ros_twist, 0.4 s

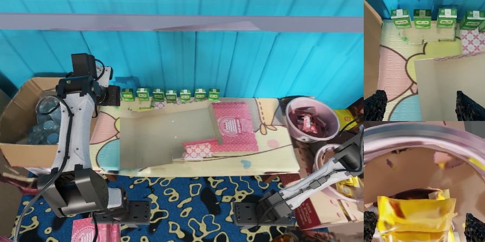R 202 -647 58, 1 -1 -100, -42 -91 1, 81. L 338 305 264, 57 0 -82, 0 -100 0, 64. Camera -147 49 854, 55 -1 -83, 1 -100 1

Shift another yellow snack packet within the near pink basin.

right_twist: {linear: {x: 0.001, y: 0.000, z: -0.005}, angular: {x: 0.00, y: 0.00, z: 0.00}}
right_gripper: {position: 0.080}
left_twist: {linear: {x: 0.000, y: 0.000, z: 0.000}, angular: {x: 0.00, y: 0.00, z: 0.00}}
left_gripper: {position: 0.064}
